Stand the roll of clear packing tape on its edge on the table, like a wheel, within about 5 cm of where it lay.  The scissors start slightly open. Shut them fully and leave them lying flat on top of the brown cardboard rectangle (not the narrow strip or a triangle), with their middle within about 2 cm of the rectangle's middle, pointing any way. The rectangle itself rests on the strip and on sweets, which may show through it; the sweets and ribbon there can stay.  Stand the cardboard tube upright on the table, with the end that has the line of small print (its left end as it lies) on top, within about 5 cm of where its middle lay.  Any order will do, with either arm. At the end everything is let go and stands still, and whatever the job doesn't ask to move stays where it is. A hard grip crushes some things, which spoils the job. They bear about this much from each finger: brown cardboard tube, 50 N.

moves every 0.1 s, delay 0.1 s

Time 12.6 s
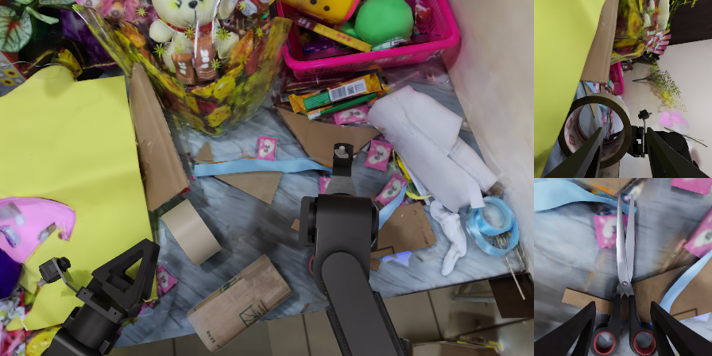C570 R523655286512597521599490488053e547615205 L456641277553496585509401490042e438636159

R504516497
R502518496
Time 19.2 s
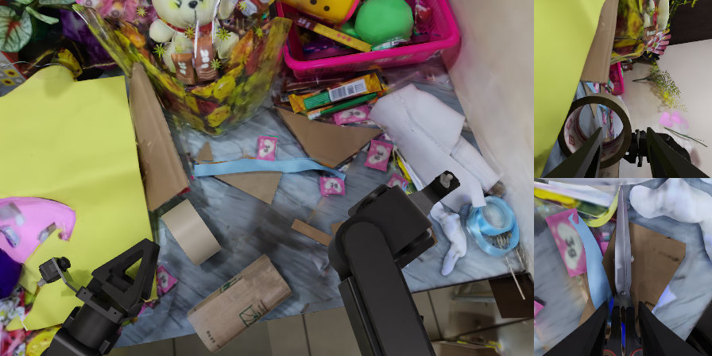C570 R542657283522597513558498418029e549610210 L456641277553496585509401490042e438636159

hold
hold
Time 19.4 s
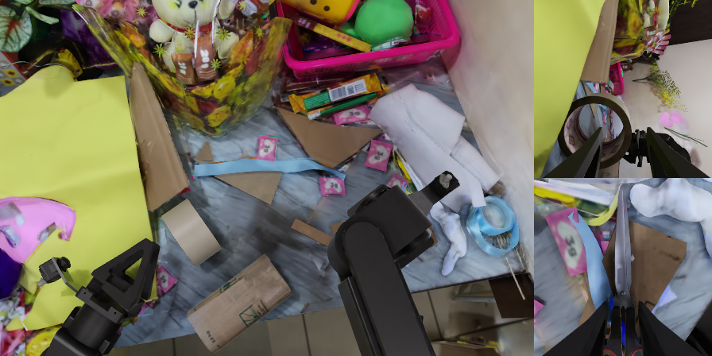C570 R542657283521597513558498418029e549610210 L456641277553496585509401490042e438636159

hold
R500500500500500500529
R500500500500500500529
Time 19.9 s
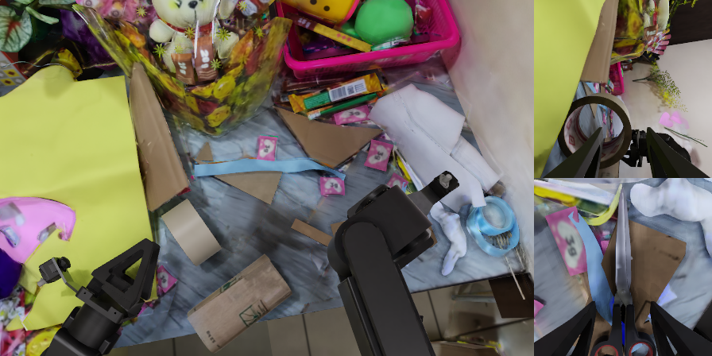C570 R542657283521597513558498418057e549610210 L456641277553496585509401490042e438636159

hold
hold
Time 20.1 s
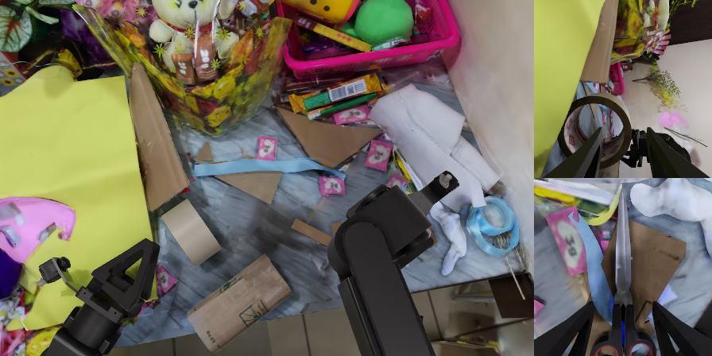C570 R542657283521597513558498418057e549610210 L456641277553496585509401490042e438636159

hold
R503490503
R505480505
R507466510503496497500
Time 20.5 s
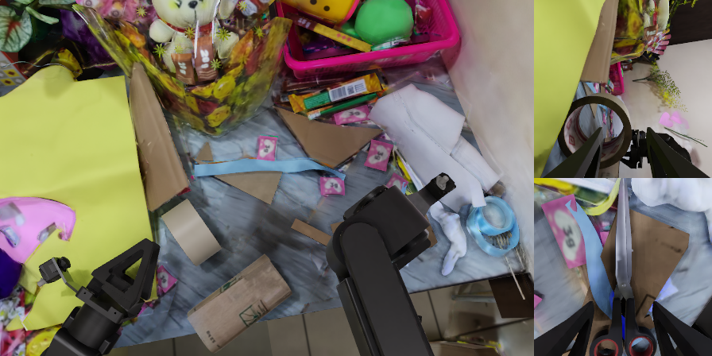C570 R540657281519598509559496419057e550610210 L456641277553496585509401490042e438636159

R506457512504492498500
R498463519507481499509
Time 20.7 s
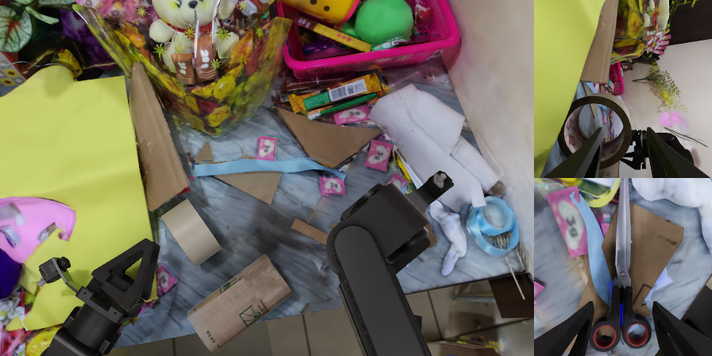C570 R545648284530595513565490425057e549611209 L456641277553496585509401490042e438636159

R466487512502475512509
R474493511504469502513
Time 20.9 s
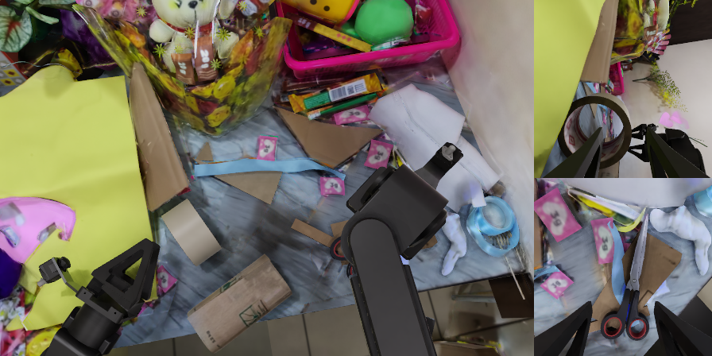C570 R536646287515597518578499438065e547612208 L456641277553496585509401490042e438636159

R479493512504470502508
R484490513505471501511
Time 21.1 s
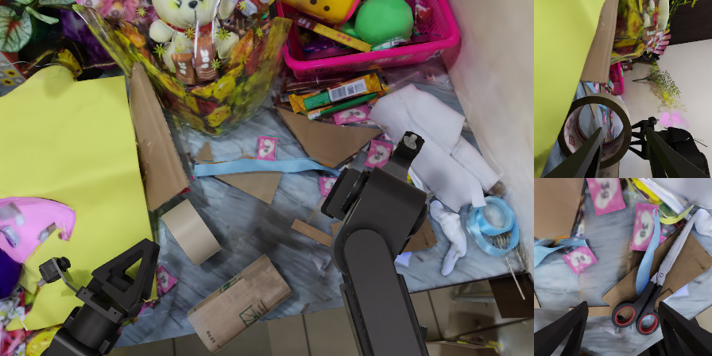C570 R528646289507597522591503458072e547613207 L456641277553496585509401490042e438636159

R488490514504471500507e523494507
R489491512504470500510e526492509
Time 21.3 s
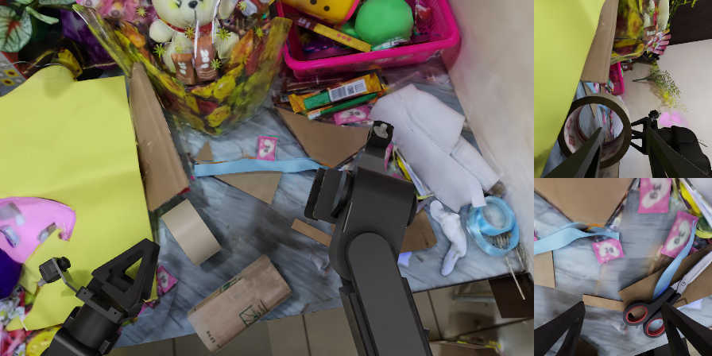C570 R522645290498597523598507480078e550613207 L456641277553496585509401490042e438636159

R492490513505470498507
R489487510505471500509
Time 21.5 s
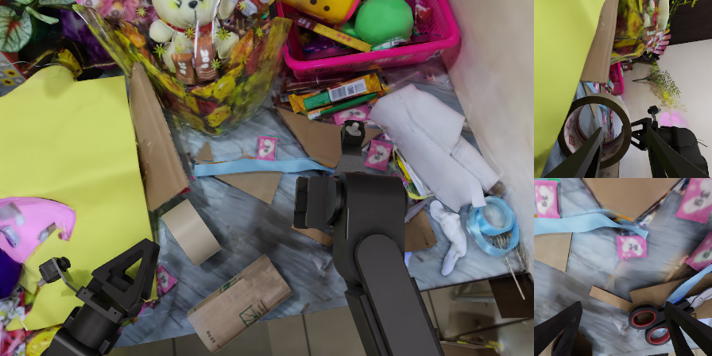C570 R519647290492597523600507504084e553612208 L456641277553496585509401490042e438636159

R487484509506470500506
R489485505506470500506e523485513
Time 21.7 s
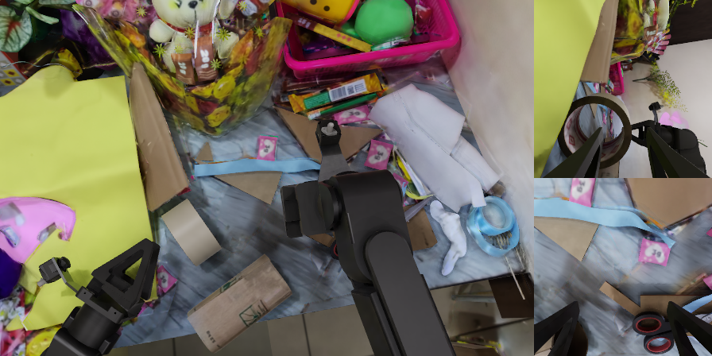C570 R513645290484596523595509528089e556611209 L456641277553496585509401490042e438636159

R492487502505471500500e525482514
R496488500505470498505
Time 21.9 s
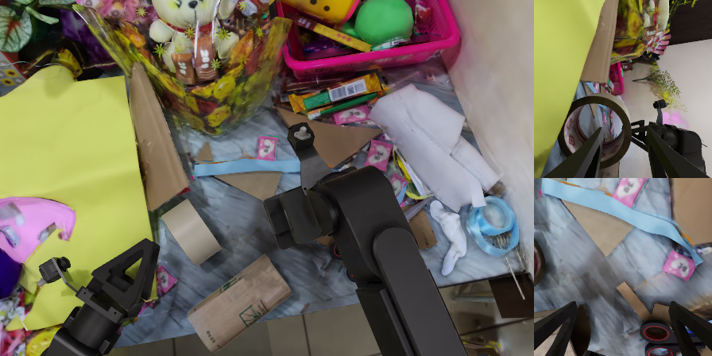C570 R508644289477595521586510550091e559609211 L456641277553496585509401490042e438636159

R491488497505470500500
R490491492504471500500
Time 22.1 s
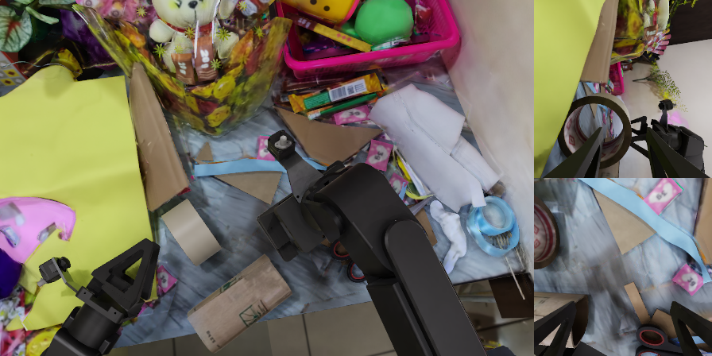C570 R504642286470594517571510569094e562606213 L456641277553496585509401490042e438636159

R493493489503471500500
R494493488504471500500e514478515
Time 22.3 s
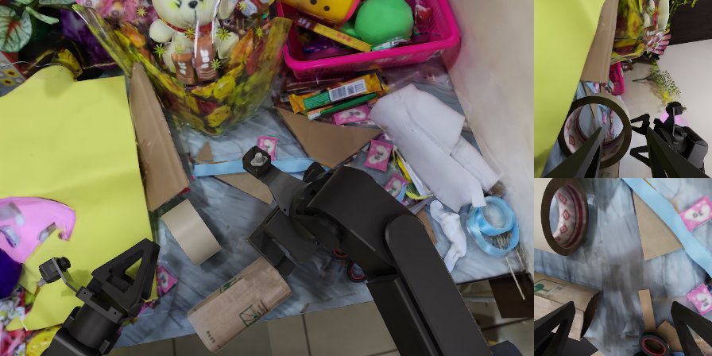C570 R499642282465593511553510584094e563604214 L456641277553496585509401490042e438636159

R494493488504471500500e512475517
R497495485505470497500
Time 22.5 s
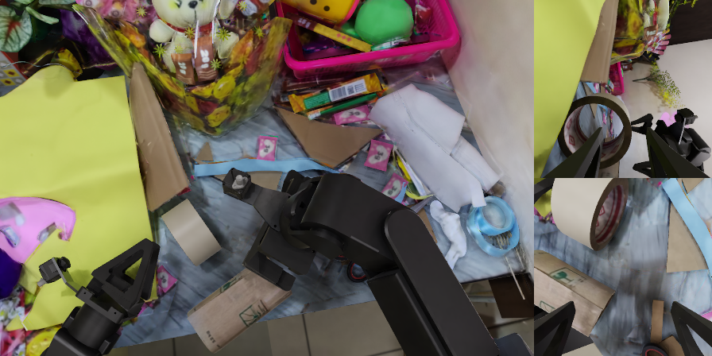C570 R495641277462592504532509594094e564601216 L456641277553496585509401490042e438636159

R493495483503471499500
R490494481503470500500
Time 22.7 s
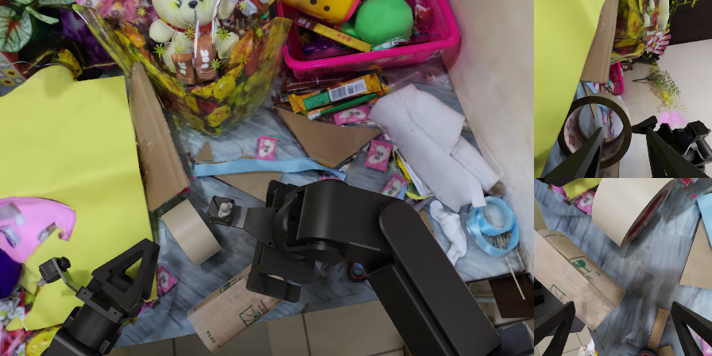C570 R493642271461592497509507599094e564598219 L456641277553496585509401490042e438636159

R488493481504470501500e494472518
R482491480503469502500e488470519
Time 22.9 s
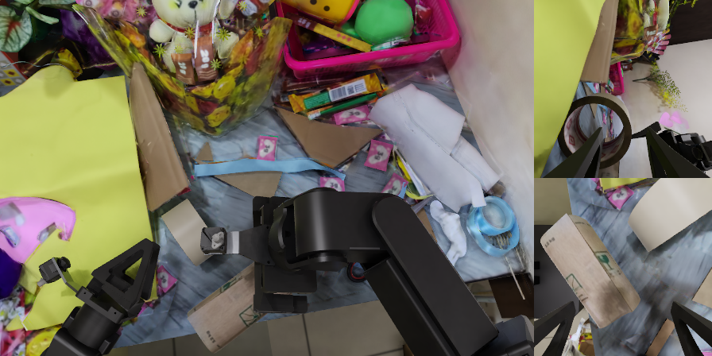C570 R490641266459591489488506599094e563594221 L456641277553496585509401490042e438636159

R486492480505468499500
R486496482504471499500
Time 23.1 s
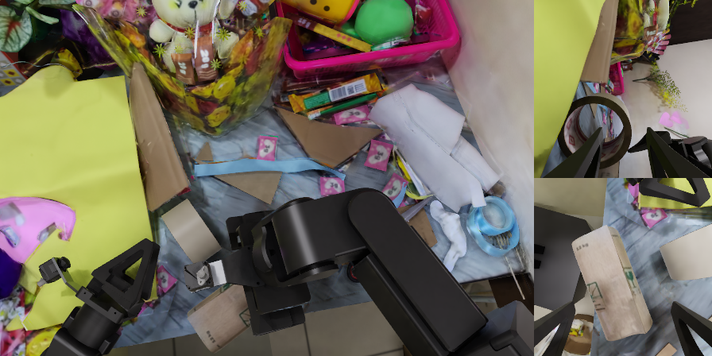C570 R487641260462591482464503593094e560590224 L456641277553496585509401490042e438636159

R484498481503472500500
R488506492502484501500e483485508
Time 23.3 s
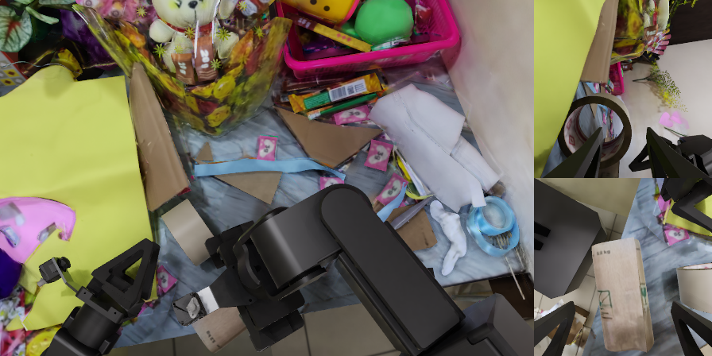C570 R483643254466591475445502583094e555588225 L456641277553496585509401490042e438636159

R496510503503494500500
R503506506503499499500
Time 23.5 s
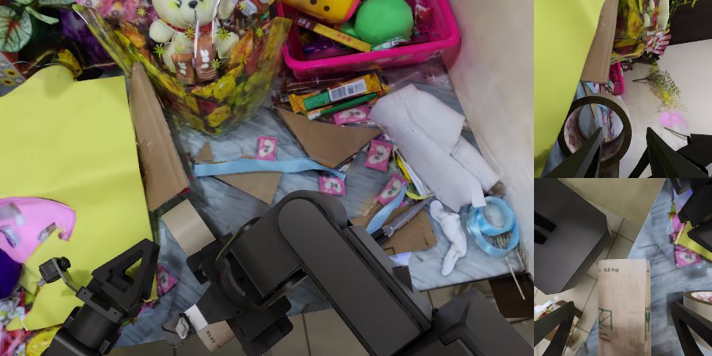C570 R482645254467591474441502580094e552587226 L456641277553496585509401490042e438636159

R503498505
R501495504
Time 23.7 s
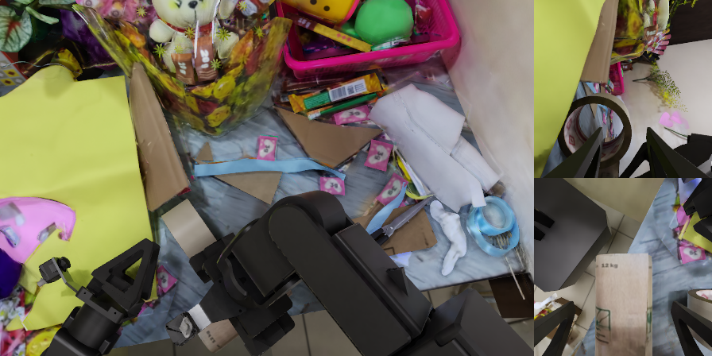C570 R482646254468591474441502580094e552587226 L456641277553496585509401490042e438636159

R502495504
R502496504
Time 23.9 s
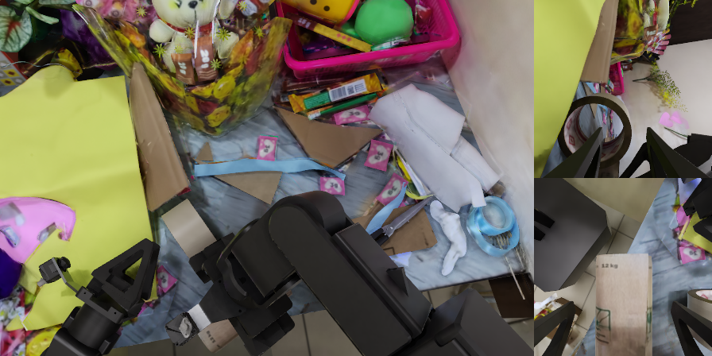C570 R482646254468591475441502580094e552587226 L456641277553496585509401490042e438636159

R502496504e502493503
R502497504e502494503
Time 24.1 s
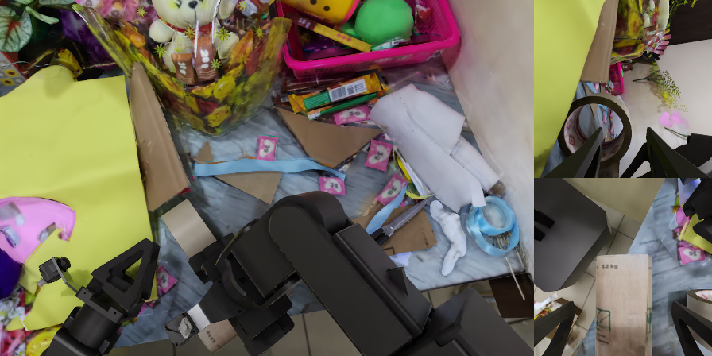C570 R481646254467591475441501581094e552586226 L456641277553496585509401490042e438636159

R504497504
R504496506
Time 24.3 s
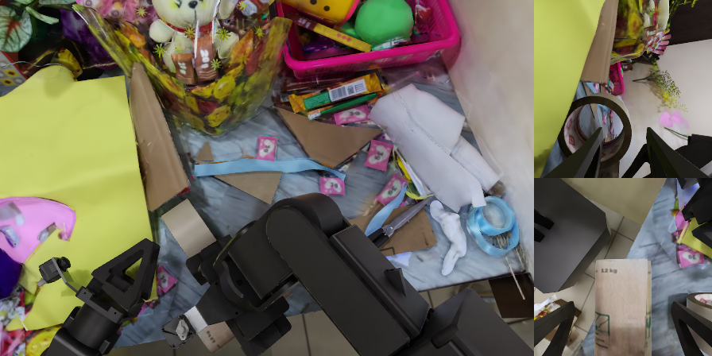C570 R481646254467591474440501580094e552586226 L456641277553496585509401490042e438636159

R503498504
R502499502
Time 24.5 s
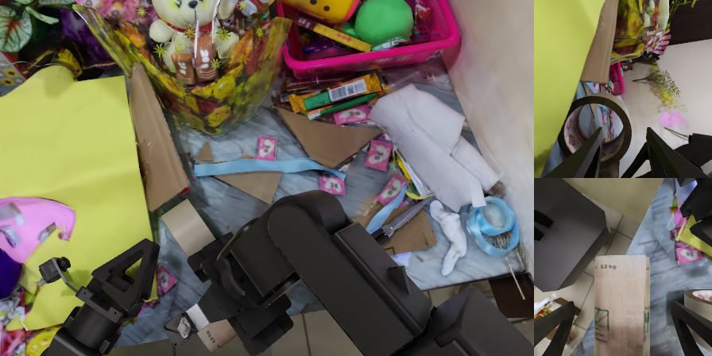C570 R482645254468591475441501580094e552586227 L456641277553496585509401490042e438636159

hold
hold
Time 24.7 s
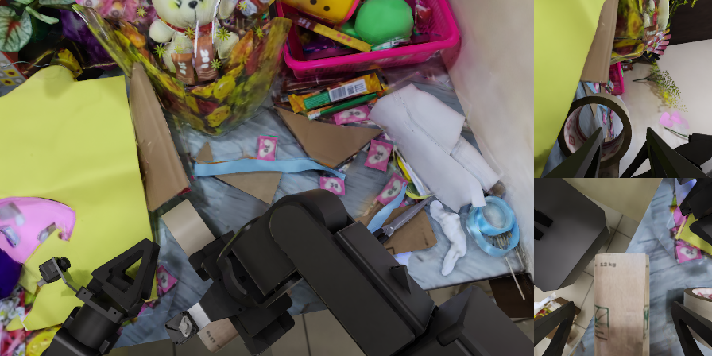C570 R482645255468591475441501580094e552586227 L456641277553496585509401490042e438636159

hold
hold
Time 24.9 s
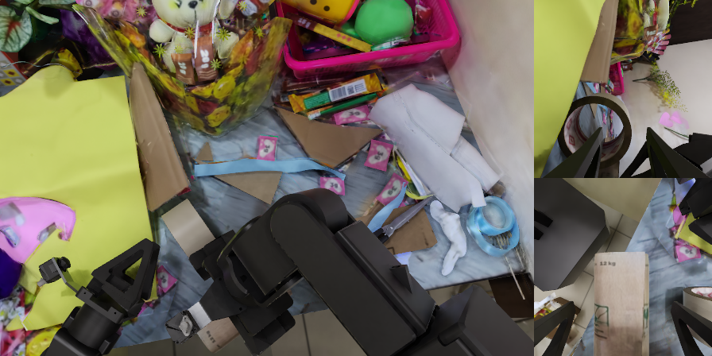C570 R482645255468591475441501581094e552585227 L456641277553496585509401490042e438636159

hold
R501509500
R502517500
R505525500e496488505
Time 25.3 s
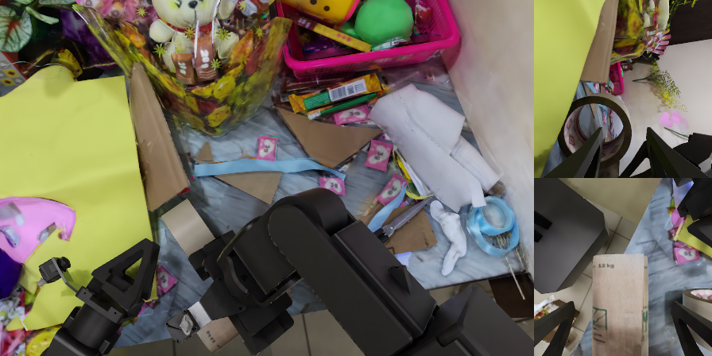C570 R482648255466591475441500580094e552585227 L456641277553496585509401490042e438636159

R506527500e493486506
R511524502500499495500
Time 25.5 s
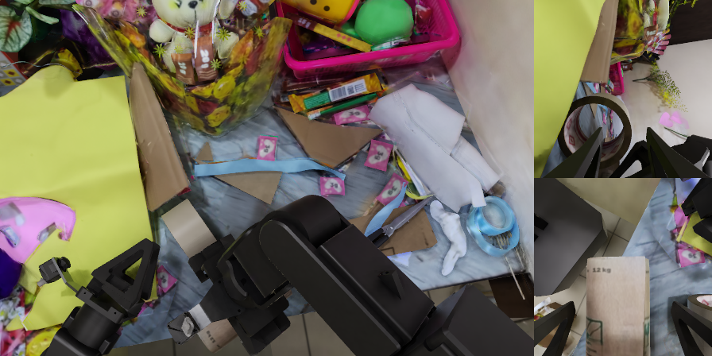C570 R481652254465590475440499580094e552582228 L456641277553496585509401490042e438636159

R510522504500500496500
R504513502500501498494
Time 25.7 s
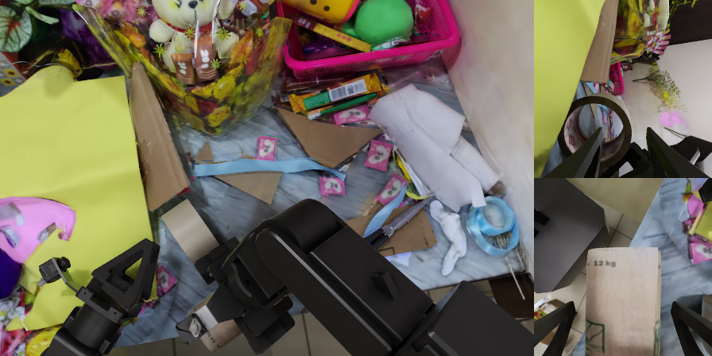C570 R484656255467591475440500580094e551581229 L456641277553496585509401490042e438636159

R500505500500500498494
R496501499500500500488
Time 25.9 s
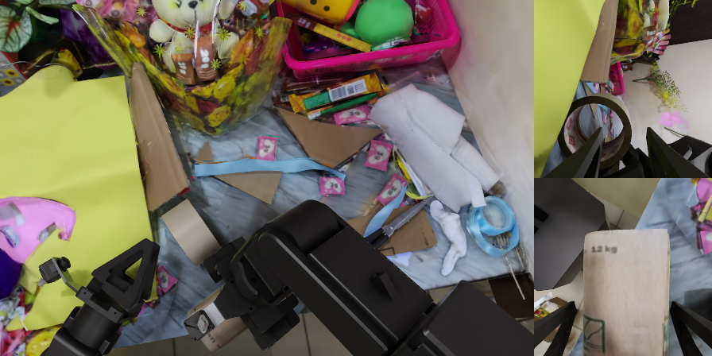C570 R485657255468591475440501580088e551581229 L456641277553496585509401490042e438636159

R496501499500500500489
R496501499500500500493
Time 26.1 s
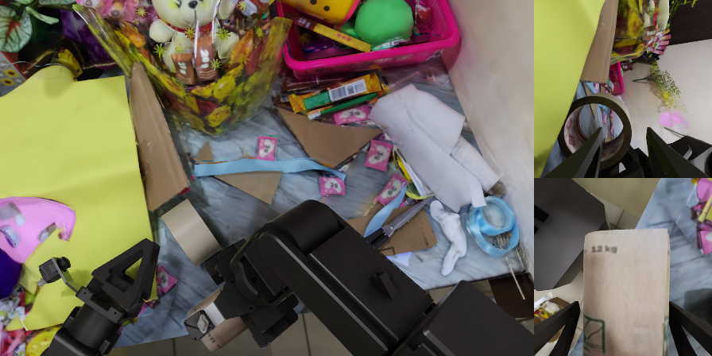C570 R485657255468591475440501580078e551581229 L456641277553496585509401490042e438636159

R496501499
R496501498
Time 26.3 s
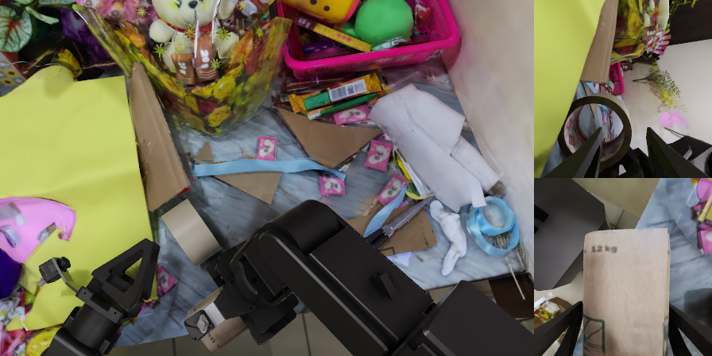C570 R485657255468591475440501580077e550581229 L456641277553496585509401490042e438636159

R496501498
R498501499
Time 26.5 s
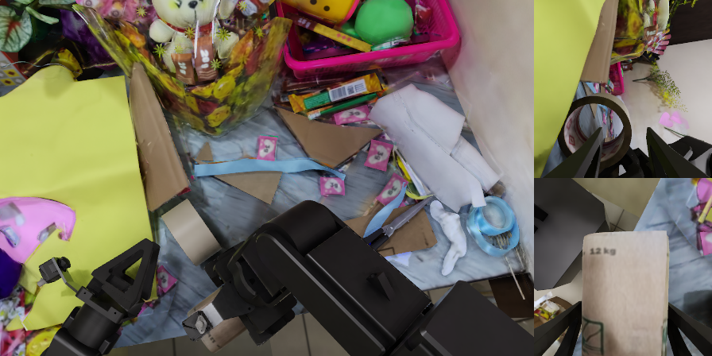C570 R484657255468592475440501580077e550581229 L456641277553496585509401490042e438636159

R499502499499500500494
R500501499499500500494
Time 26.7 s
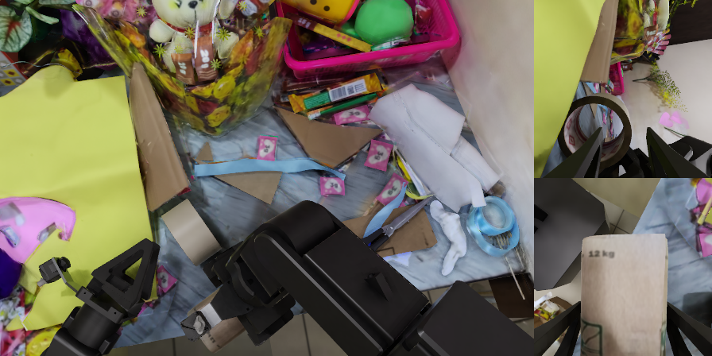C570 R484657255467591475440501580075e550581229 L456641277553496585509401490042e438636159

R501501500501500499490
R501501500500500500494
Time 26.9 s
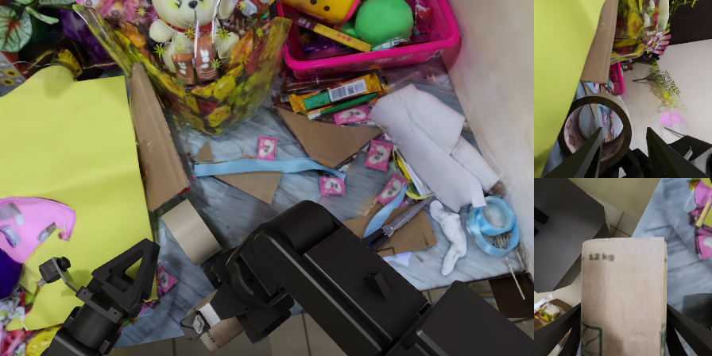C570 R484657255468592475440501580071e549581229 L456641277553496585509401490042e438636159

R501500499499500501494
R502501500500500499495
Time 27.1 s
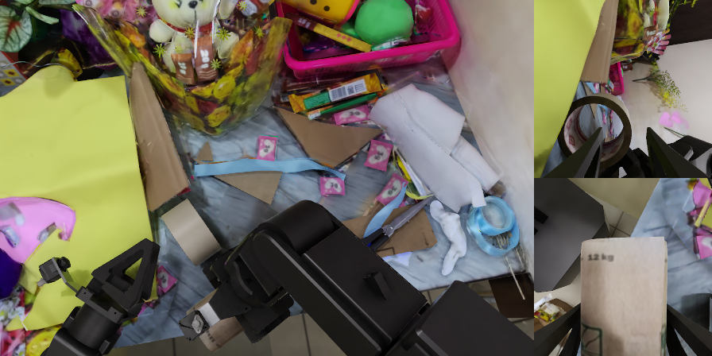C570 R483657255467591475440501580070e549581229 L456641277553496585509401490042e438636159

R503494500500500499504
R501485500
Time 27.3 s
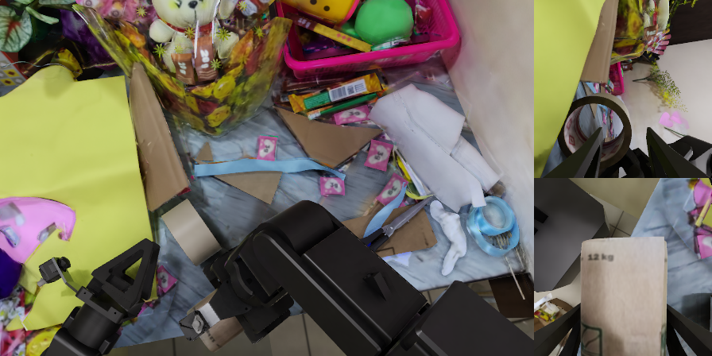C570 R484657255469592475440502580070e549581229 L456641277553496585509401490042e438636159

R499479500
R498477502
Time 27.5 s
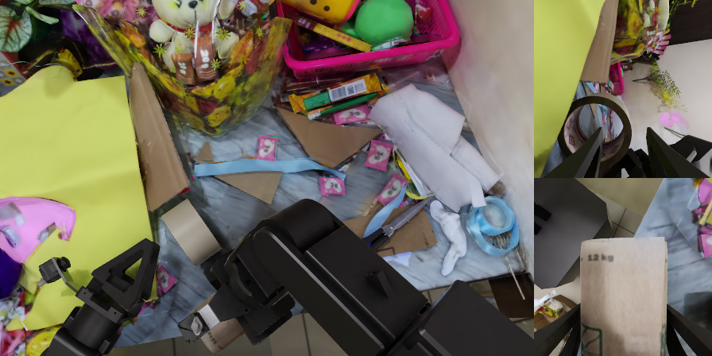C570 R484654254470592474440503580070e550581229 L456641277553496585509401490042e438636159

R500484503e509488505
R500490504e506488505
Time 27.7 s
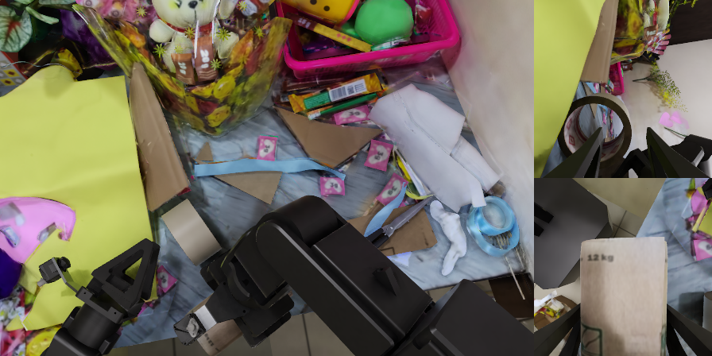C570 R482651254467590473441502581070e551580229 L456641277553496585509401490042e438636159

R507496506503499498500
R504498503
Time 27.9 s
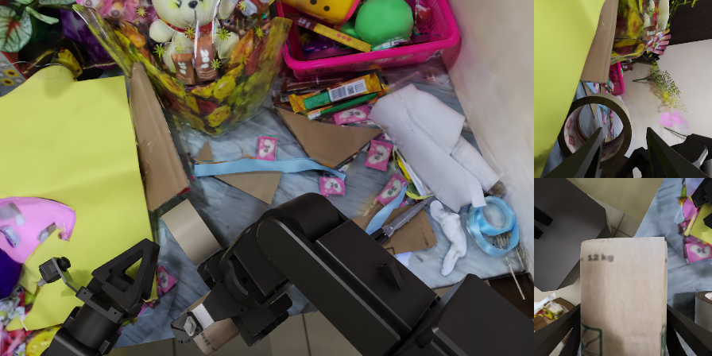C570 R483651255469592475440502580070e551579230 L456641277553496585509401490042e438636159

R503497501
R502497500
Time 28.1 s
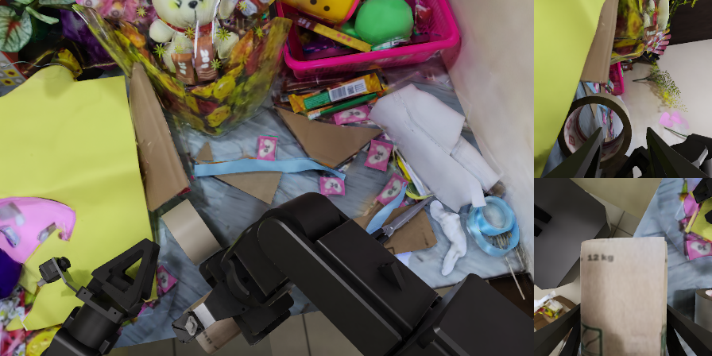C570 R483651255469592475440501580070e552579230 L456641277553496585509401490042e438636159

R501498500
hold
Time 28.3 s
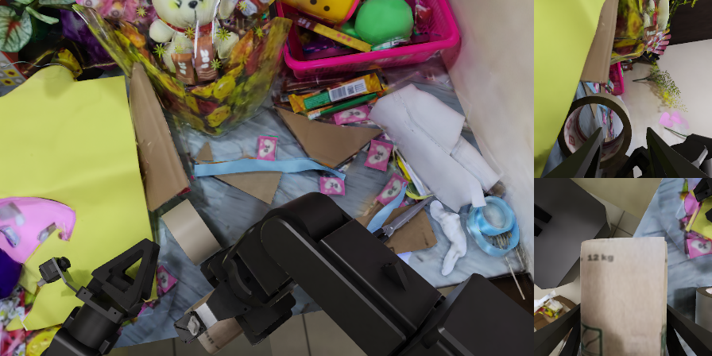C570 R484650255469592475440501580070e552579230 L456641277553496585509401490042e438636159

hold
hold
hold
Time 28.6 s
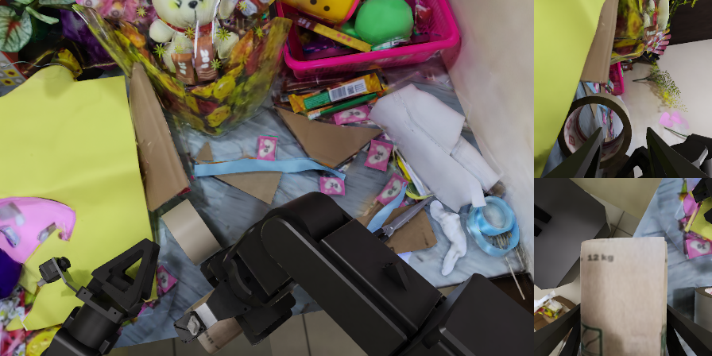C570 R484650255469592475440501580070e552579230 L456641277553496585509401490042e438636159

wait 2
R500498500500503506500
R499495501500507511500
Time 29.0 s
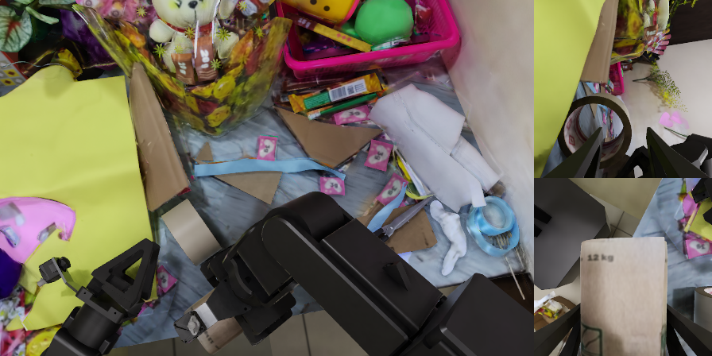C570 R483649256465591476441499581070e555579229 L456641277553496585509401490042e438636159

R502493501500511517500
R500497496499513521500e544525484
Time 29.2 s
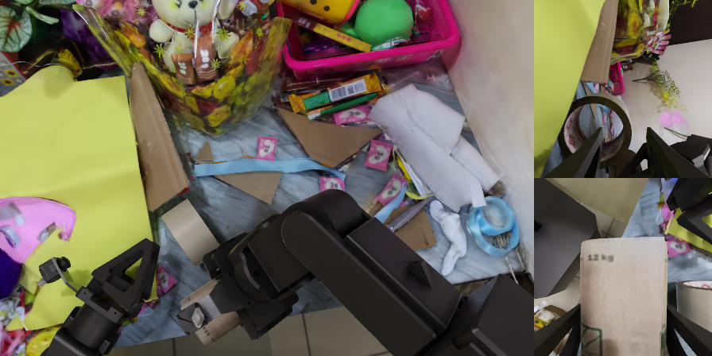C570 R483645258453586482449491586070e561582228 L456641277553496585509401490042e438636159

R499495493499513523500e544529479
R499492494501513522500
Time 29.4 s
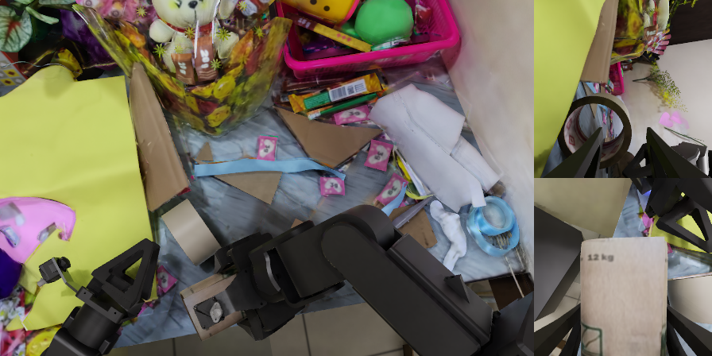C570 R483644259438578488461483590070e570587224 L456641277553496585509401490042e438636159

R496491493500514524500
R496492490499513524500
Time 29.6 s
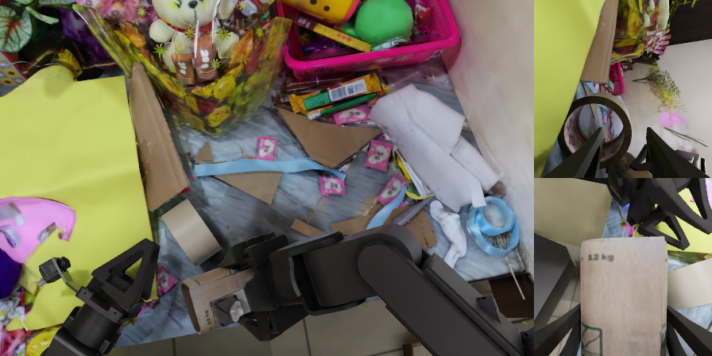C570 R482641259425566496475476594070e577593219 L456641277553496585509401490042e438636159

R497494494500513524500
R498495495500513524500
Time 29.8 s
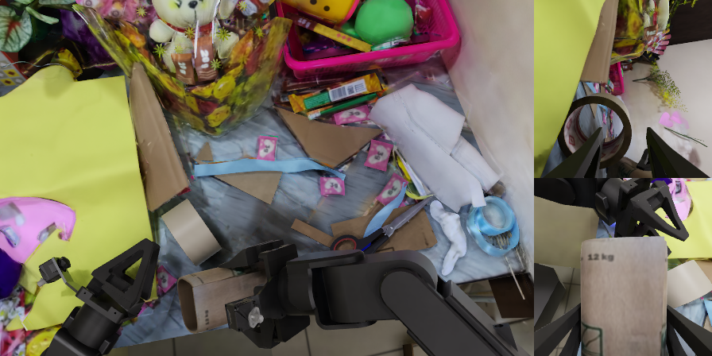C570 R482638259414551505489473596070e582599213 L456641277553496585509401490042e438636159

R498499495500514522500
R499501494500514522500
